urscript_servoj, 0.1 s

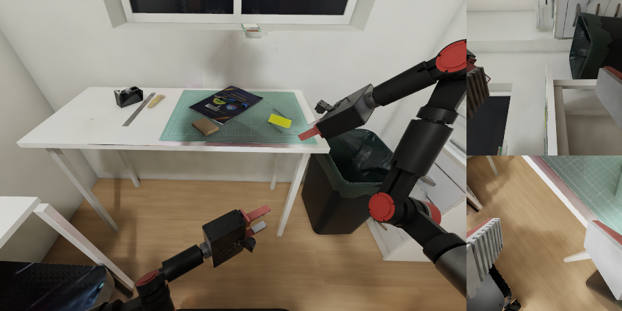R joints 165 -93 -74 -81 20 129 -38, 563 -212 166, 42 49 -77, 77 -64 1, 54. L joints -87 -85 161 -106 46 15 46, 388 -82 10, 50 -86 -1, 0 1 -100, 70. Torso joints 410. Base. Head 0 42. Camera 105 0 487, 74 -1 -67, 0 -100 1
servoj([2.8841, -1.6289, -1.2981, -1.4197, 0.3491, 2.2546, -0.6673]) # right
rq_move(57) # right
servoj([-1.5176, -1.4851, 2.8058, -1.8517, 0.8090, 0.2658, 0.8044]) # left
rq_move(0) # left
set_torso([0.410])
set_base([0.000, 0.000, 0.0000])
set_head([-0.0002, 0.7340])

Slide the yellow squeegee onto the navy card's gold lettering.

rq_move(65) # right
set_base([0.007, -0.005, 0.0000])
set_head([0.0000, 0.7325])
